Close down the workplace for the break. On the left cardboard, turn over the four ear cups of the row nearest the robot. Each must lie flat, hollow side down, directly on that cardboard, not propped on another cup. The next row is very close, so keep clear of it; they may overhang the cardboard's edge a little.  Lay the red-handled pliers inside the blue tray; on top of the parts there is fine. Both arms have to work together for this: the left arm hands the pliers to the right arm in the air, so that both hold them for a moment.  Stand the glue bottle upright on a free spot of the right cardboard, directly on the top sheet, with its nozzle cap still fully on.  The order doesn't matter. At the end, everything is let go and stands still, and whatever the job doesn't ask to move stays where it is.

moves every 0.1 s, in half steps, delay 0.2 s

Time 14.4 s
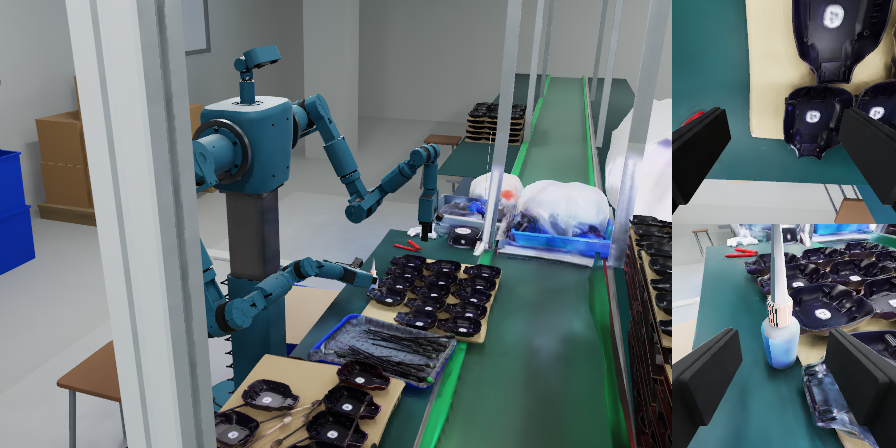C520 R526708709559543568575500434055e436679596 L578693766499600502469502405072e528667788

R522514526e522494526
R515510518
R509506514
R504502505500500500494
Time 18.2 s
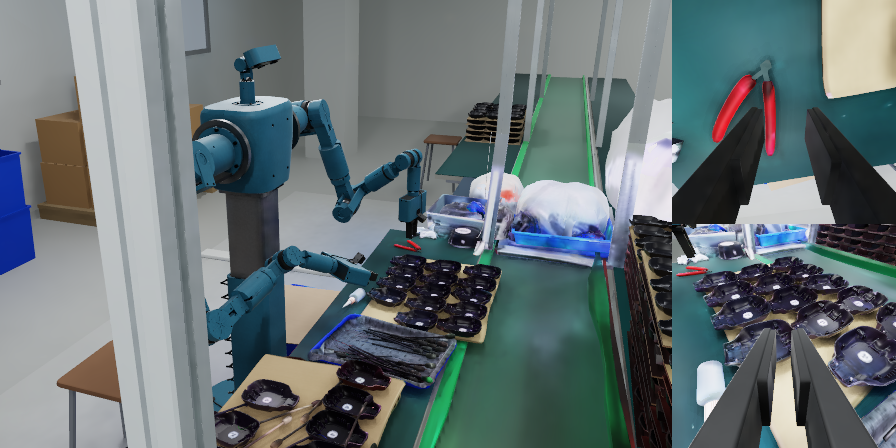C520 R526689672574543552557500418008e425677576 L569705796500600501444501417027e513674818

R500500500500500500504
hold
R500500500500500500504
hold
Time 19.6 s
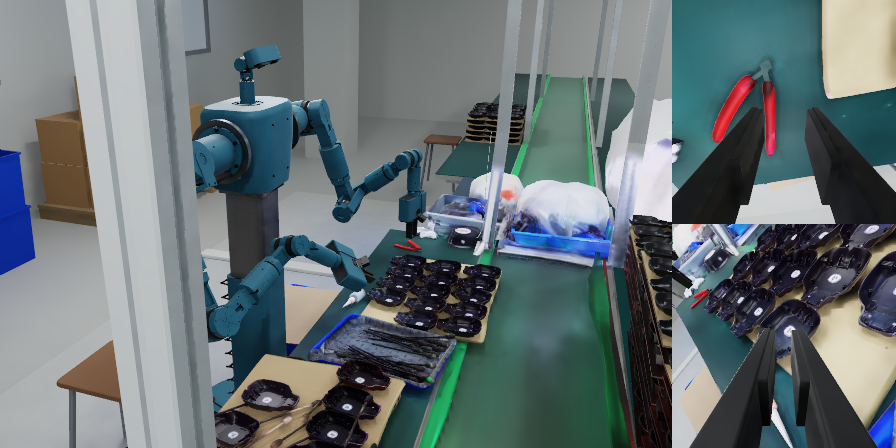C520 R524691676560561552511559420016e430680592 L569705796500600501444501417026e513674818

R487502524540554571509
R491500522534558566507
R492500524530562566510
R492502524525564565507e542478583
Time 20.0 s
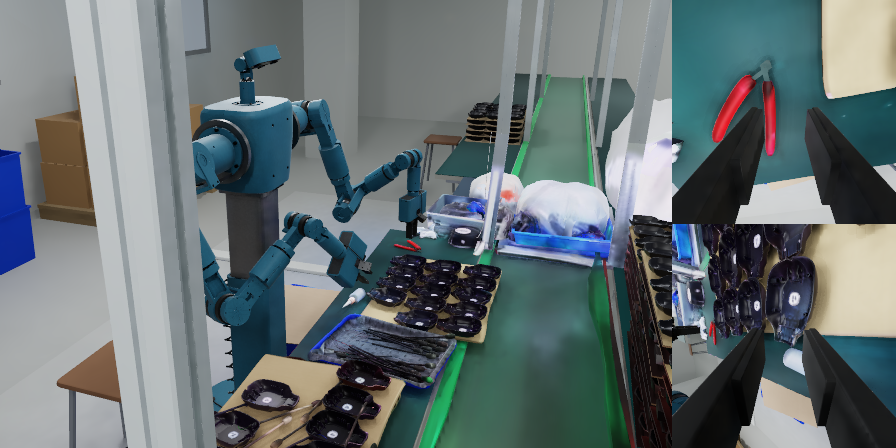C520 R521693679545575548444566449029e434681613 L569705796500600501444501417026e513674818

R492502524522566562509e541474568
R491504518516568558507
R487512524512566551507
R484520527507562544500e540480499
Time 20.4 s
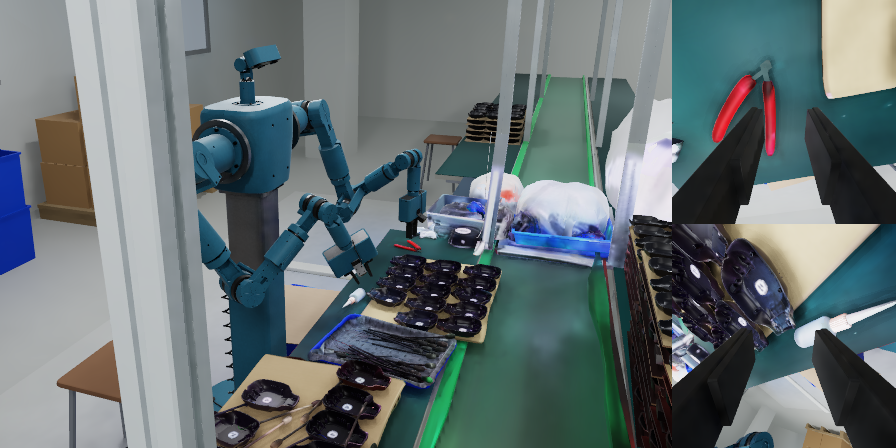C520 R518695684530586541406533499042e441677627 L569705796500600501444501417026e513674818

R482532521502552535500e531488485
R480542520500544530500
R478542521500538523500
R480538520498530518500e504498499
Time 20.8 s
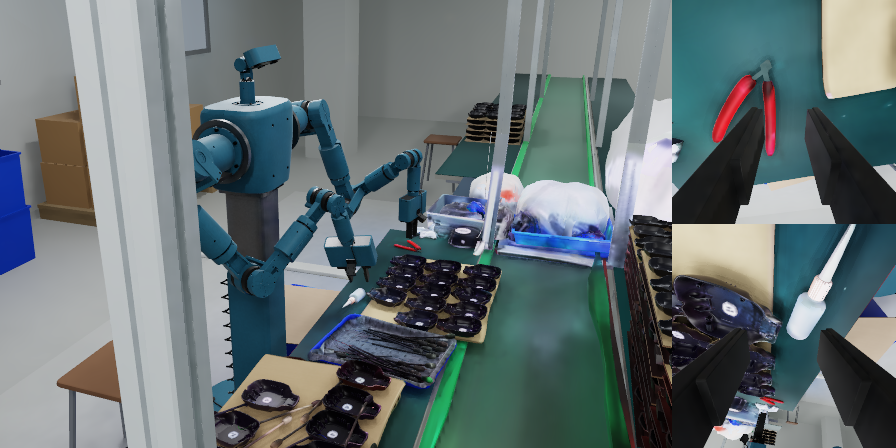C520 R514701688521592534407509534044e445674631 L569705796500600501444501417026e513674818

R486528514498520513500e510498486
R492516507498512507500
R496508501499506503500
Re505500490
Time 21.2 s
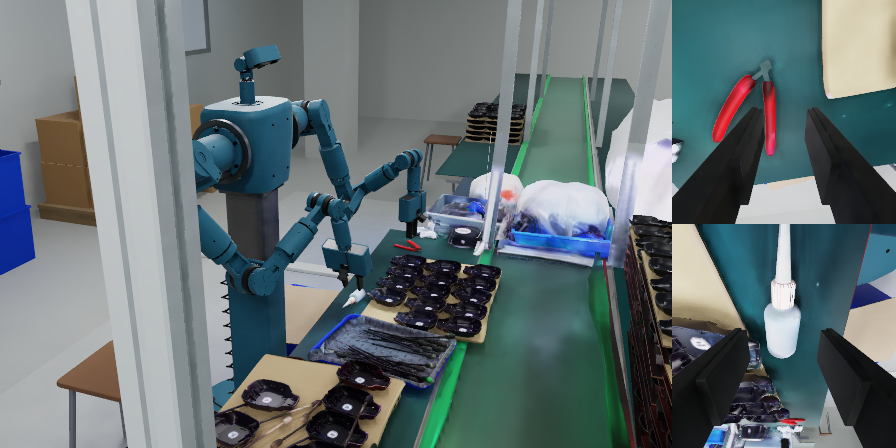C520 R511707691517594530413500550044e446673631 L569705796500600501444501417026e513674818

Re507500489
hold
hold
hold
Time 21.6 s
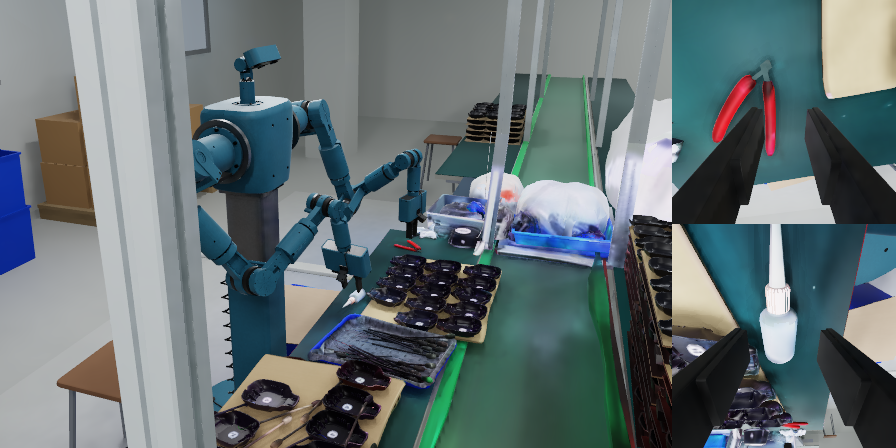C520 R510708692517594529414500551044e446673631 L569705796500600501444501417026e513674818

R503504503
R506510504
R508522506e518496466
R511530507503500501500e523496458
R512532498
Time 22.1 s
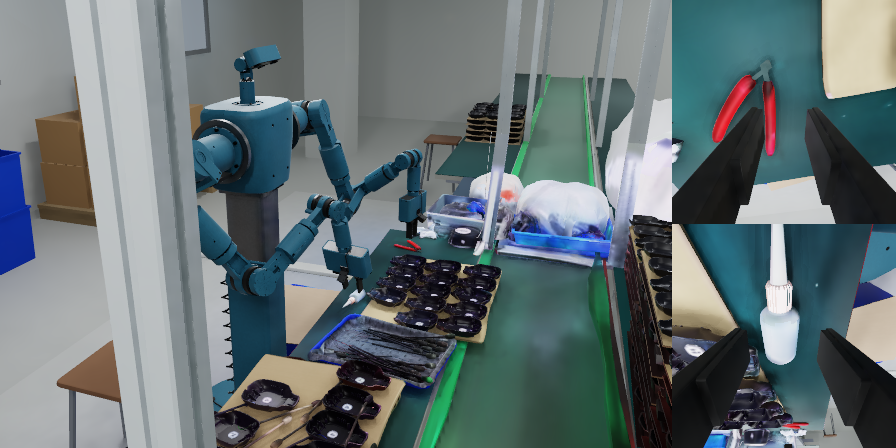C520 R512710693517594531414499551044e447673629 L569705796500600501444501417026e513674818

R508530504
R505526507e515494476
R503524508e521492469
R506518498
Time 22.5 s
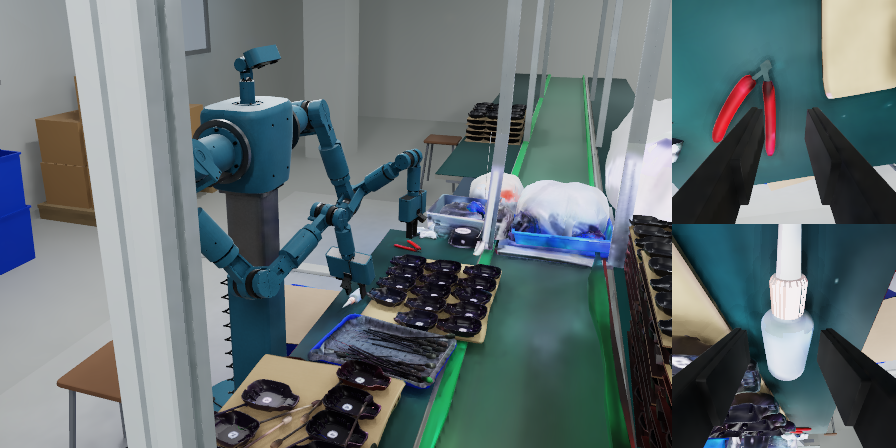C520 R513716695517594531414498550044e450673624 L569705796500600501444501417026e513674818

R502512499
R500504500500500500493
R500500500500500500493e512494485
R500500500500500500487e512494485
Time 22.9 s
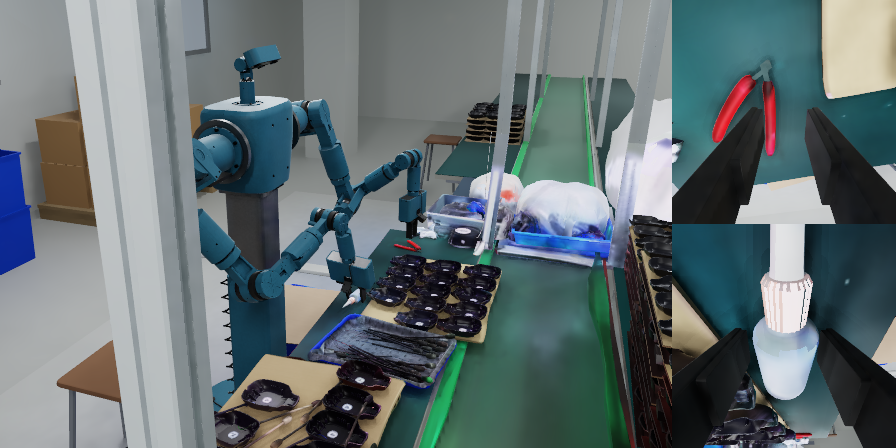C520 R514718695517594531414499551041e452672622 L569705796500600501444501417026e513674818

R503500497499500498487
R502500499500500500487
R500500500500500500493
R500500500500500500493
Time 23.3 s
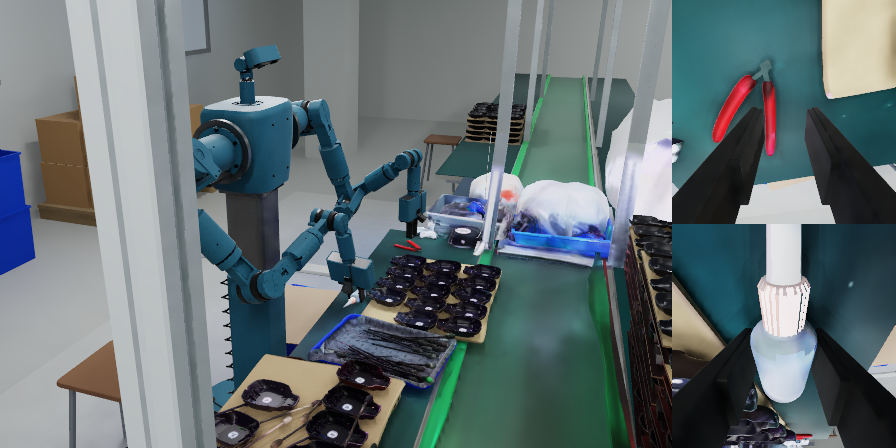C520 R514718695517594530414499550032e453671620 L569705796500600501444501417026e513674818

R499502498500500500493
hold
hold
hold
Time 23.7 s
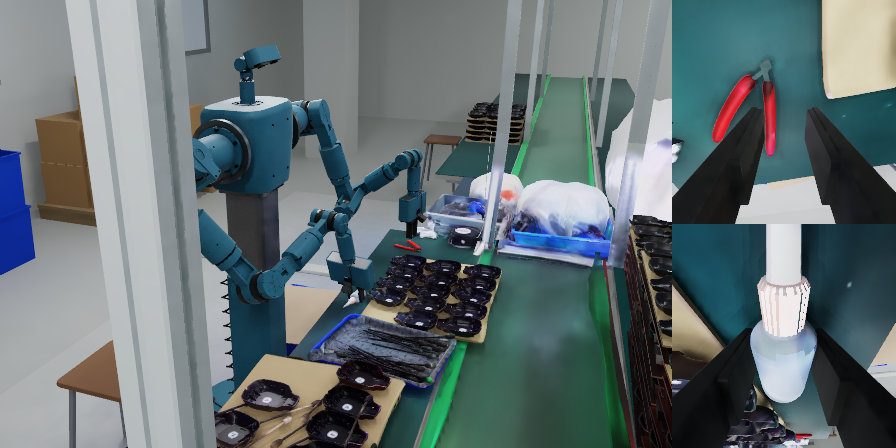C520 R514718695517594531414499550032e453671620 L569705796500600501444501417026e513674818

hold
R500492500 L499502503
R500484500 L497504503
R500466494499496498490 L496510508
R501448485501494496490e532482465 L495514515
R505430466502486489490e536478440 L492518520501502502500
R505422447500480483490 L492520520e481510500
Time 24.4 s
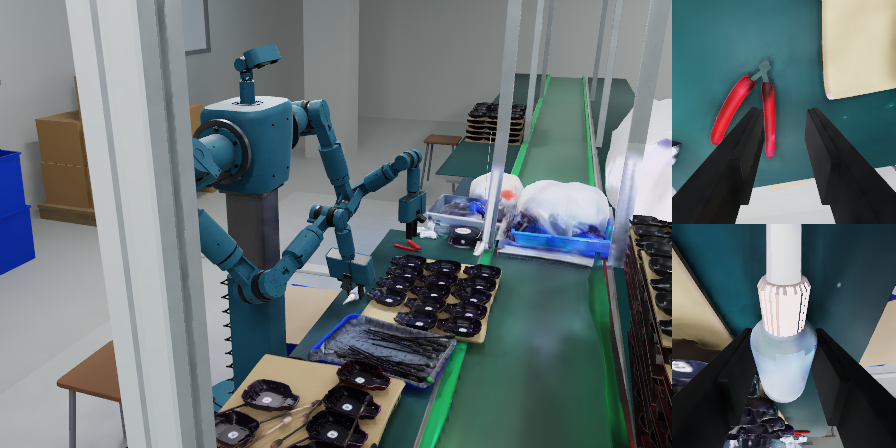C520 R514711694517593531413500549032e455670616 L568707797501600501444501417026e511674819

R508426427499472475490 L492518520e479510495
R509436412499462468490 L492516513498502501500
R510458397492456460490 L495510510
R510470384489452451490 L496506508
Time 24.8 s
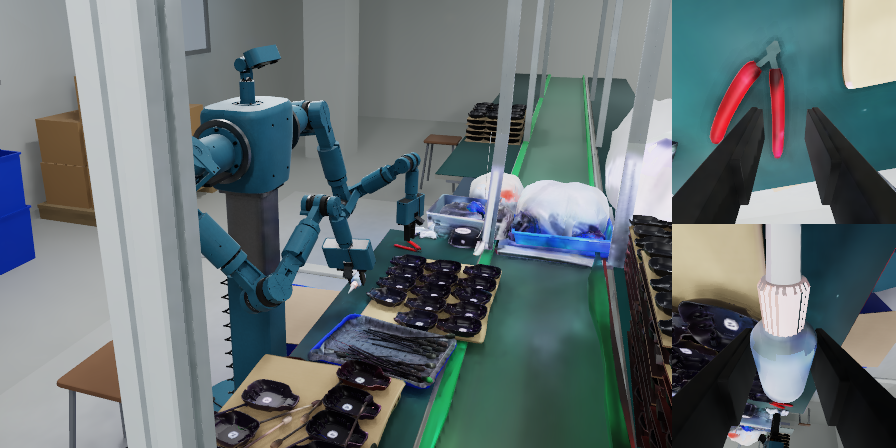C520 R515695677529588537405521523032e456667594 L567710801500600501442501418026e508675820

R508482374483452447490 L499504503
R508490368475454443490e398502369 Le498506484
R507492366468456441490e385500386 Le499506479
R502494370465460443490
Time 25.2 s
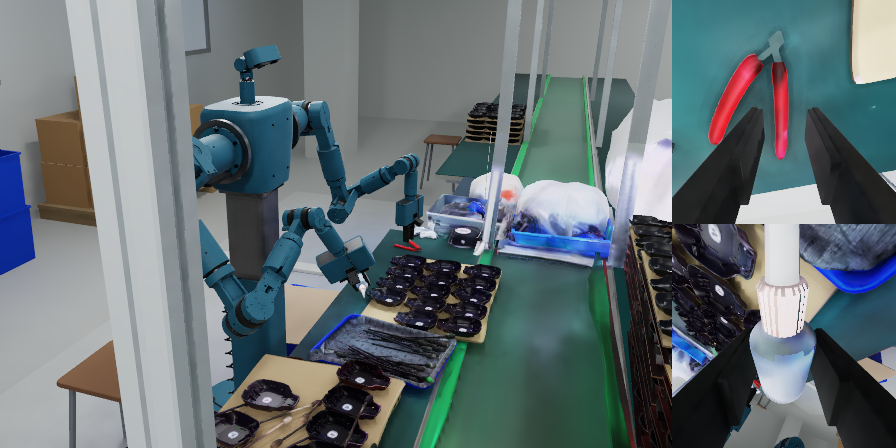C520 R518690654547578540418556487032e444666571 L567711802500600501442501419026e507676820

R489498374458464447490
R479502374454468448490
R459506385454474453490
R443512387453478457490
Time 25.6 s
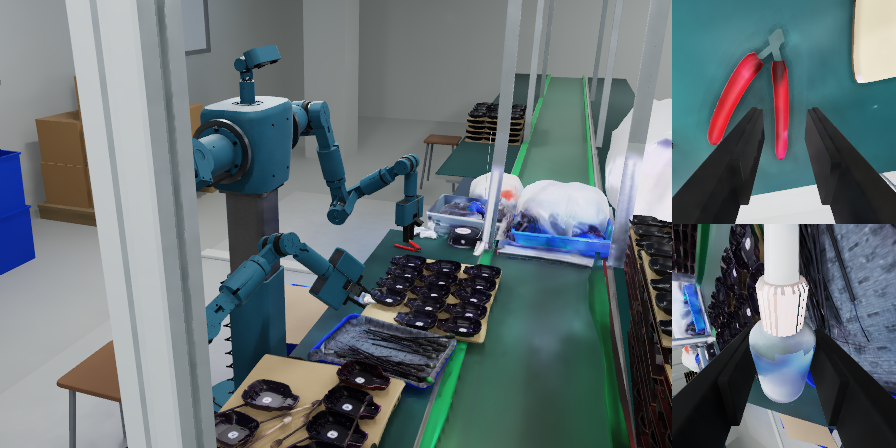C520 R517688624570563534463572442032e407669559 L566711802500600501442500418026e506677818

R426516382446480456490e287488523 Le499506479
R421522384442486463490e318448490 Le500506477
R426516393442486468490e345432487
R425518395440488468490
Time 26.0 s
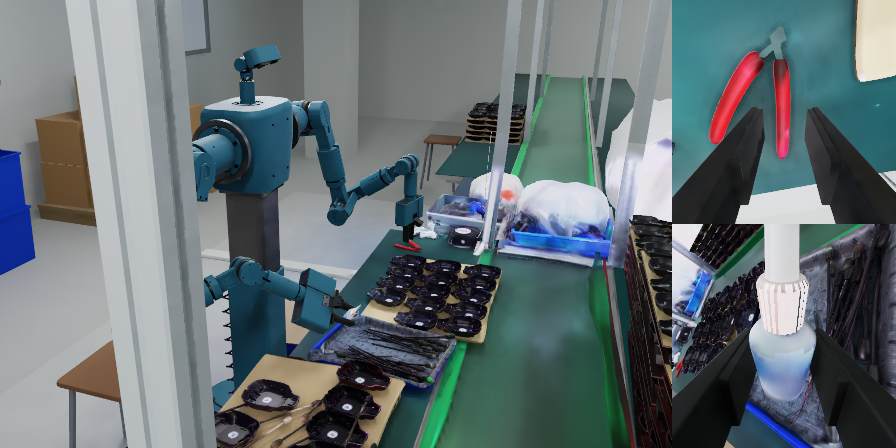C520 R506688604583549525493554416032e374670565 L566712801500600500442500418026e506677817

R433520401444492473490
R439524411448496478490
R456526431460498484490
R469532447476500494490 Le501504478
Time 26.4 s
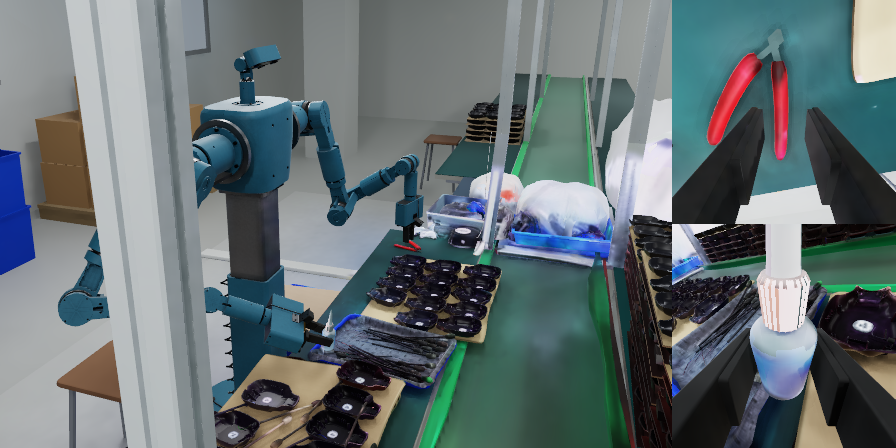C520 R491692580592537510508509401032e348659568 L567711802500600501442500418026e506677815

R480532469489500498490 Le500504477
R490528482
R497518491
R498512494
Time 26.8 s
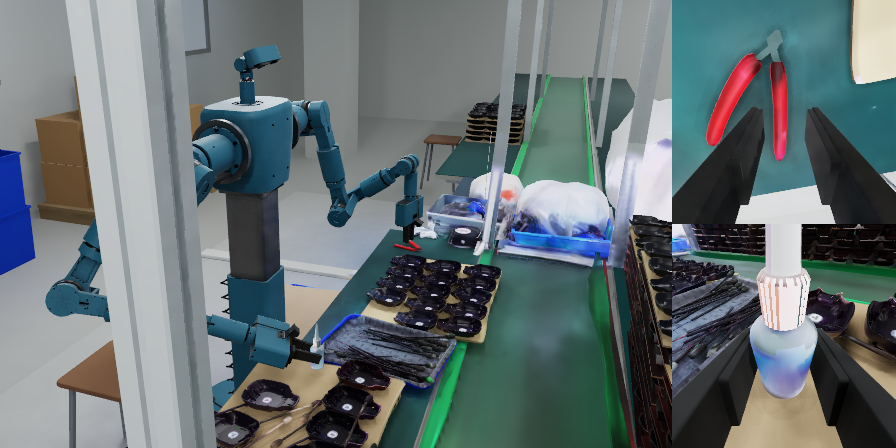C520 R488697574593535508508501400032e342657572 L567711802500600501442500418026e506678814

R499506496
Le501502485
Le502502487
hold
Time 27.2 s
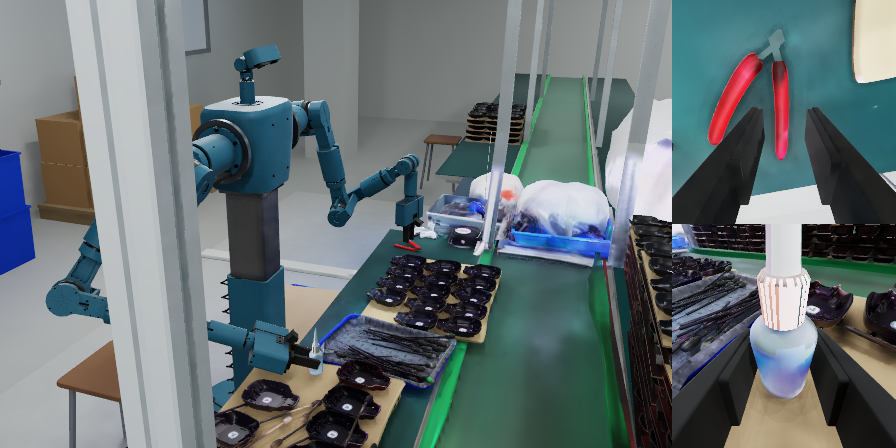C520 R488699574593535508508501400032e342657572 L567711802500600501442501418026e506678813

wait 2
R500502500
R500504500
R500504500
R500506500
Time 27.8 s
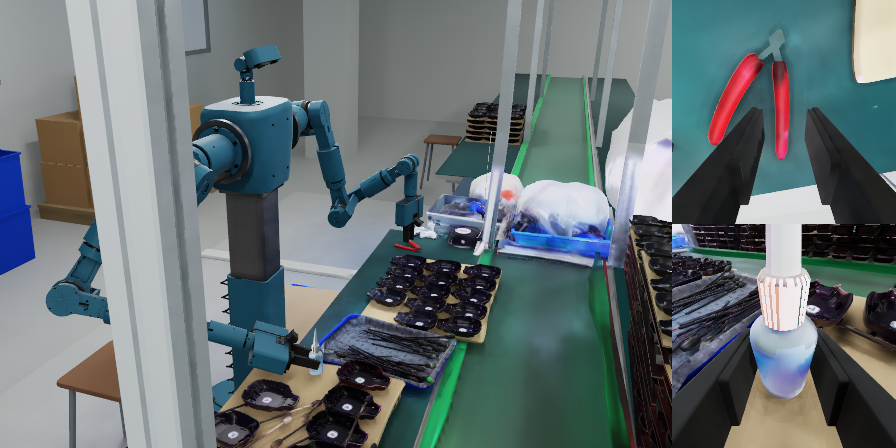C520 R488699574593535508508501400032e342657573 L567711802500600501442500418026e506678812

R500506500
R500506500
R500506500
R501506502
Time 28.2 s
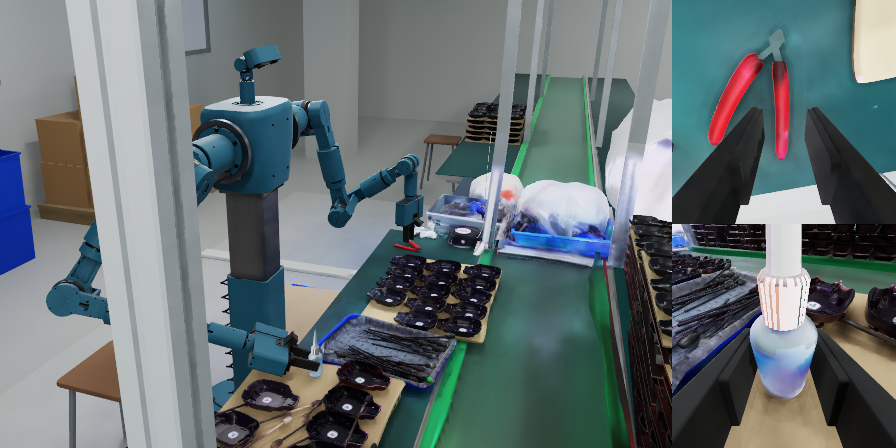C520 R487701574593535508508501400032e342658573 L567711802500600501442500418026e506678812

R501504502
R500500500
hold
hold
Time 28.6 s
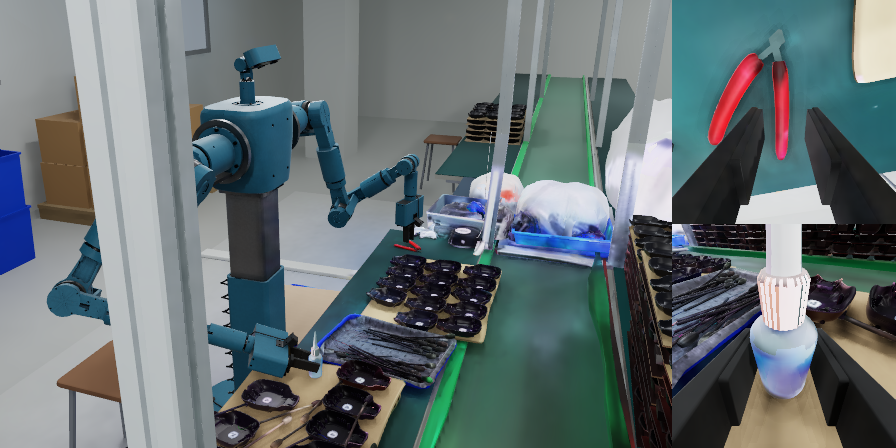C520 R487701574593535508508501400032e342658573 L567711802500600501442500418026e506678812

hold
R500502500500500500527 L501506502498500501500
R500500500500500500527 L501514502
R500500500500500500517 L499526503
L499534504
R492496501 L499532503
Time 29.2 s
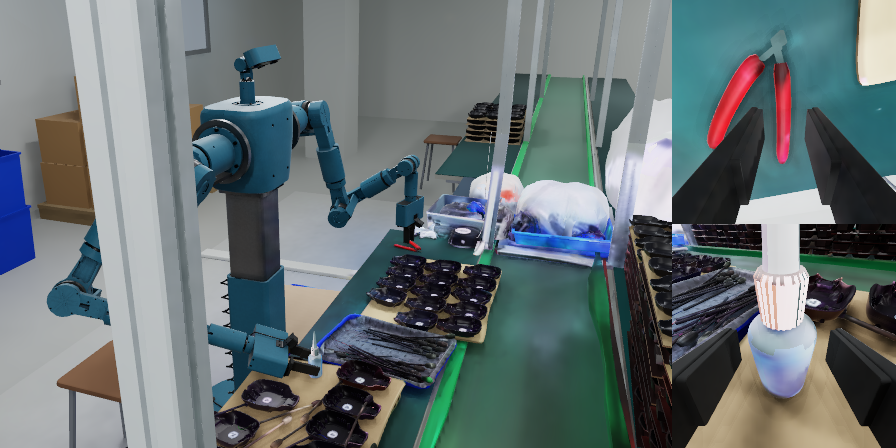C520 R487701574593535508508501400057e342658574 L567715802500600500442500418026e505679812

R485492499 L498528501e487508488
R470484498 L498522501e492506484
R458476496 L497514499499502503500
R456466496 L498506501499502503473
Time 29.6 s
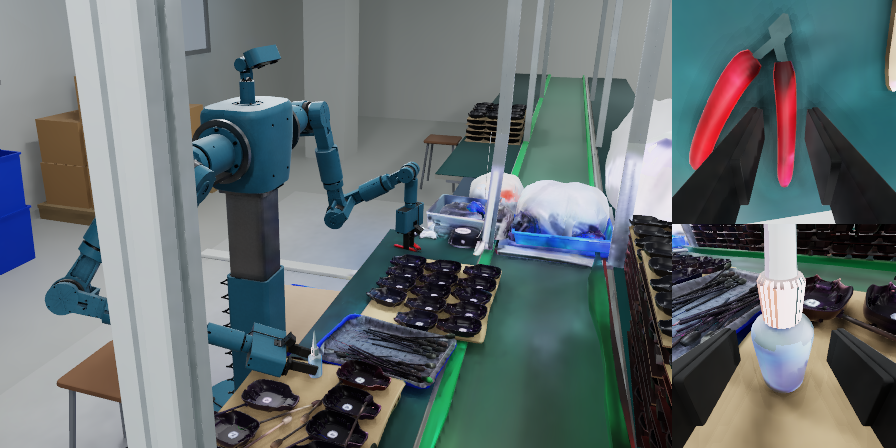C520 R483698573593535508508501400057e338654574 L567720802499600500442499419026e502680812

R458460496 L500500500500500500473
R471468497 L500500500500500500486
R482476498 L500500500500500500489
R491486499 L500500500500500500489e499502485
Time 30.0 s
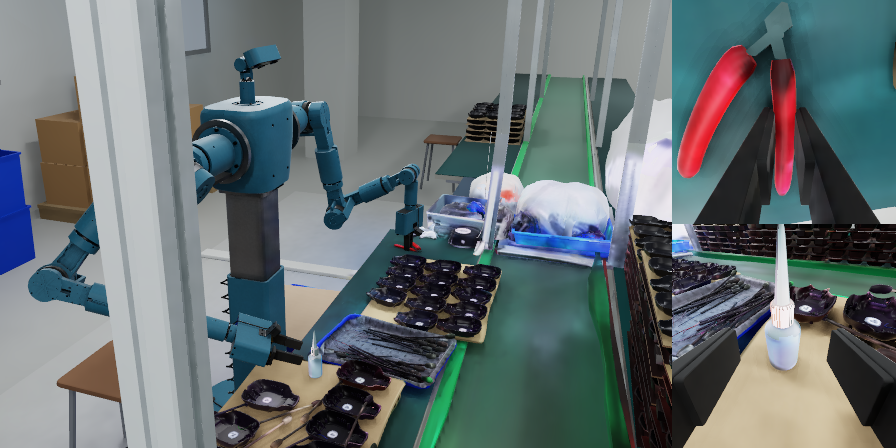C520 R476691573593535508508501400057e332648574 L567721802499600499442499419011e502680810

R496496501 L500500500500500500489e499502485
R500500500
hold
hold
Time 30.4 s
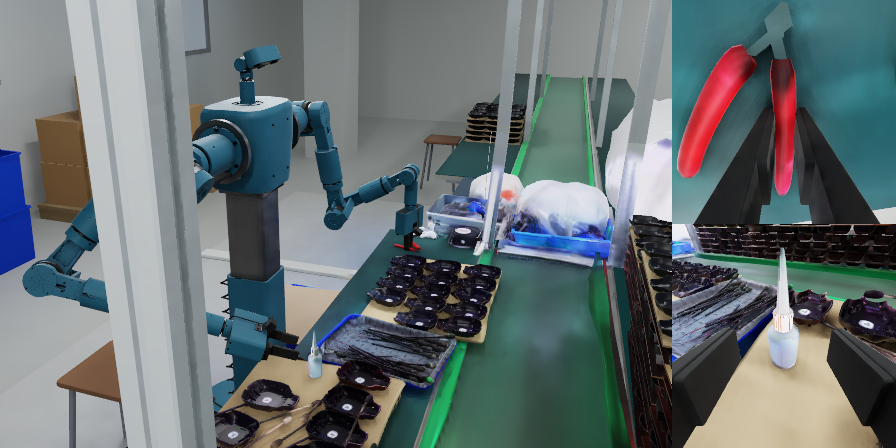C520 R475690573593535508508501400057e331646574 L567721803499600500442499419011e502680810

R498498513500498500500 L500492500
R499496528 L500484500
R500494555498494501500 L501466491
R504490577500490500500 L503450484
R525490595500488500500 L506442462499496498490
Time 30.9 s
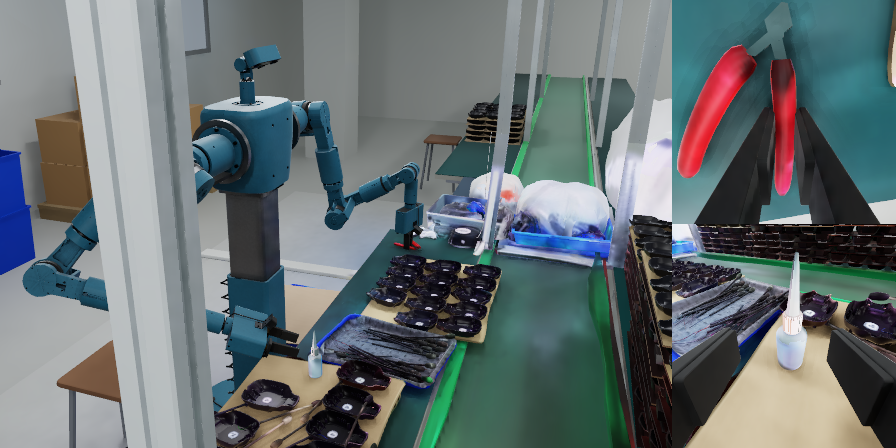C520 R475689579593535509510500401057e331647575 L566717802498600500442499419011e504680807

R544490605499488503500 L506436445499494498490e540488435
R570488607499488504500 L503448425499488498490e533490414
R586492599499490504500e619576453 L500462411499482498490
R598488601499488503500e645582455 L493476403500476500490
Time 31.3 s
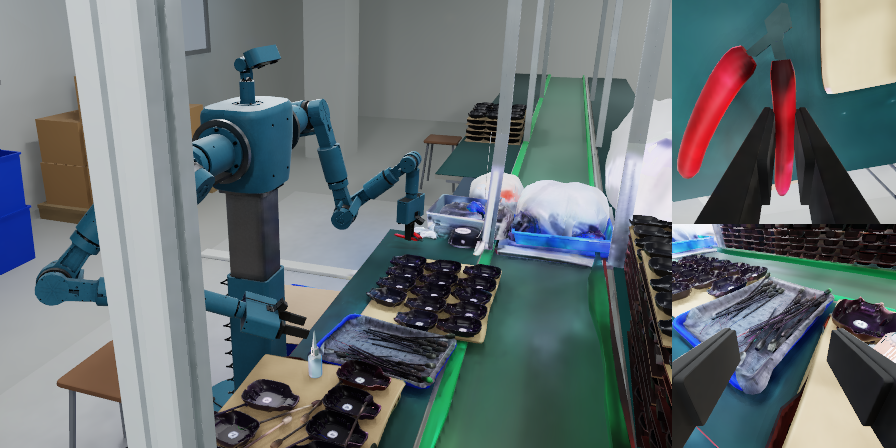C520 R486688603590539518519501402057e345658573 L567704789499600500449499414011e510678794

R601490598497488503500 L492486401500472500490
R600488602499488504500 L490490400498472501490
R599486605499488504500 L488490400498472501490
R590488610498486505495 L487490398500472500490
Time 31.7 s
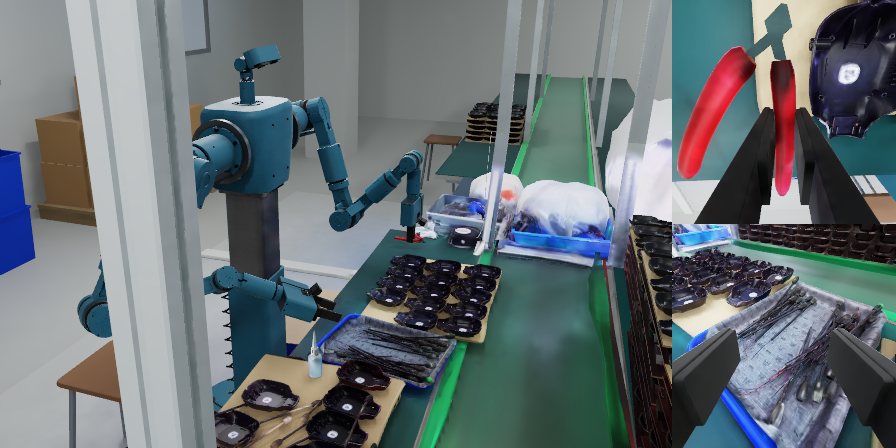C520 R504688621587543523526500403057e372672571 L565702772499600500467499406011e511676778

R582490617498486505495 L487490398500472500490
R573492623496484506491 L488490400500472500490
R564492626496482508493e648506547 L489490402500472500490
R561492625497484510490e645494548 L487490403498472501490e491482450
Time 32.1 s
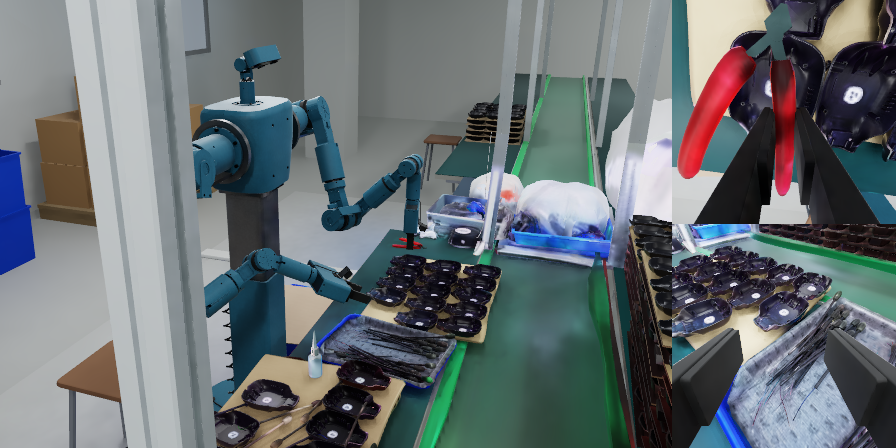C520 R521687645582549531536500407049e404681580 L562700751498600500489500401011e508673760

R562492627494484508491 L486488401498472501490e494484460
R554494610496486506491 L488490407500474500490
R548494600498486505493 L488490400500474500490
R533496569498490505495 L488490400500472500490e519484489
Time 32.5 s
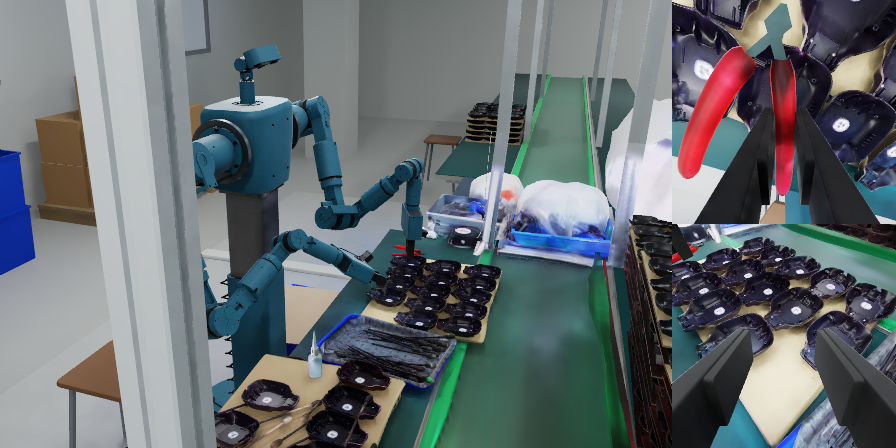C520 R535687673573556540547500412036e433679592 L559698727498600499515500401011e507668749

R520494544499494503500e553478513 L490490406502472499490e530482494
R509498520e532484495 L491488408502474499490
R504498505 L490488406499474498490
L491488414499476498490
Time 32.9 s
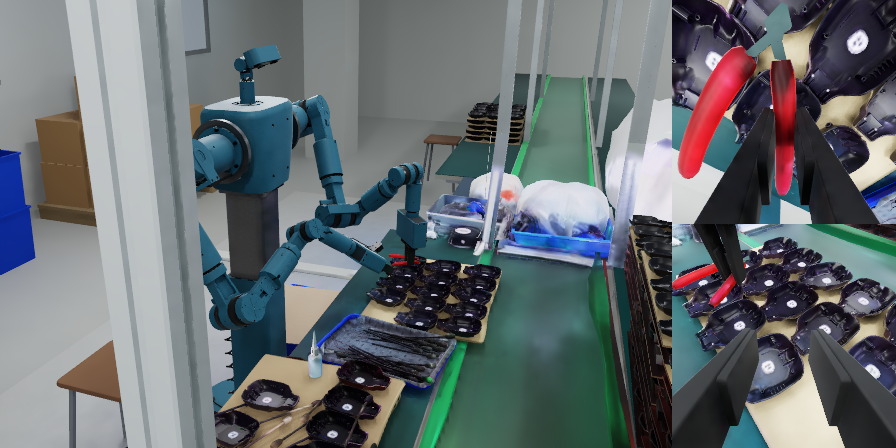C520 R538685682571557542551500414033e442677597 L557696709498600500535501406011e510664745

L492490431502480499490e537470491
L496492453502488499490e531476497
L498494471500494500490
Re508494493 L502498487
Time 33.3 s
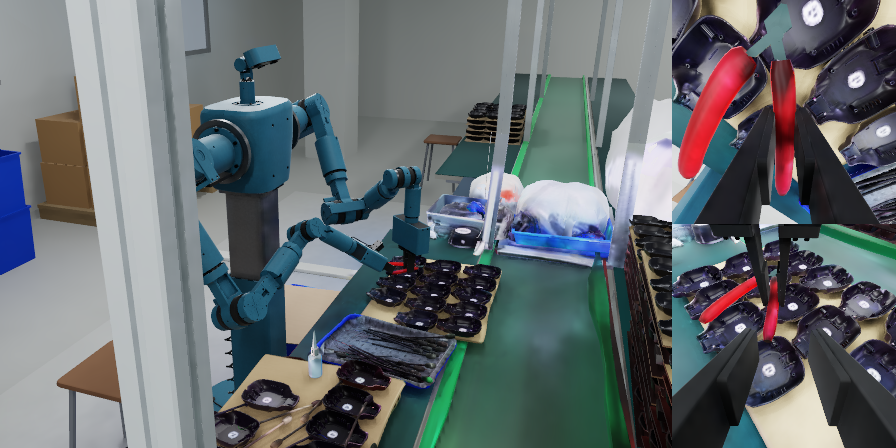C520 R538686682571557542551500414032e444676596 L555694693499600500550500413011e515659742

Re508494493 L501498496
hold
hold
hold
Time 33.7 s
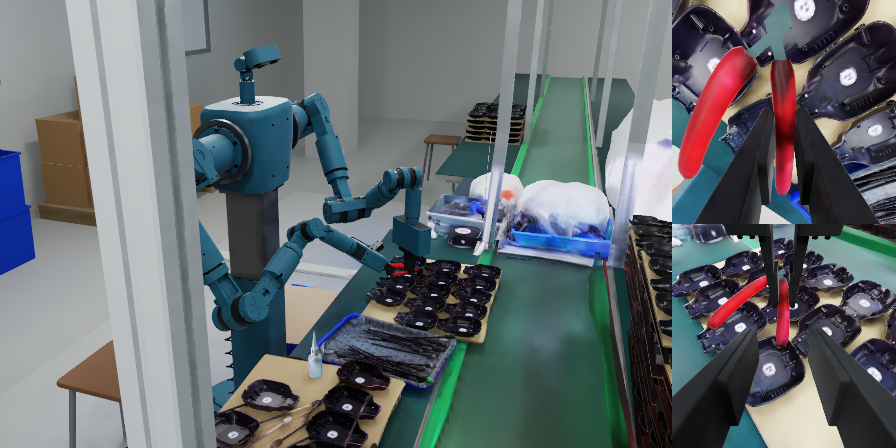C520 R538686682570557542551500414032e444675595 L555694692499600500550500414011e516658741

R505504502
R508510506
R517518511
R524524515
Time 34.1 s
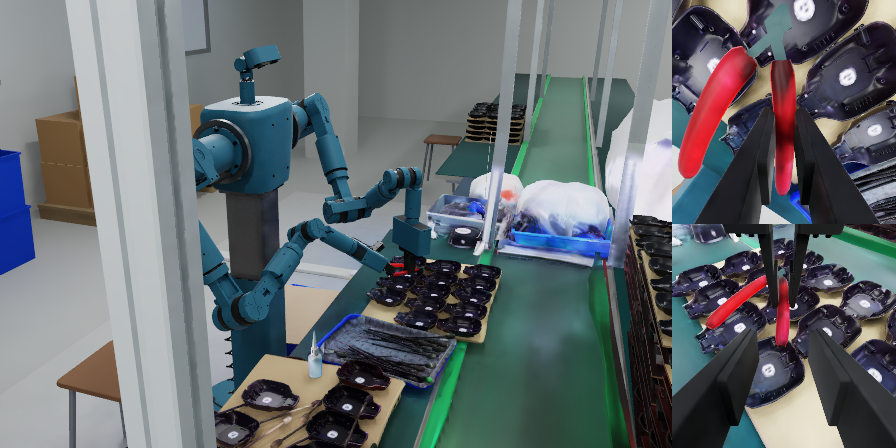C520 R540688682570557542551500414032e445675596 L555694692499600500550500414011e516658741

R525526517
R526526518
R519520512
R513512508
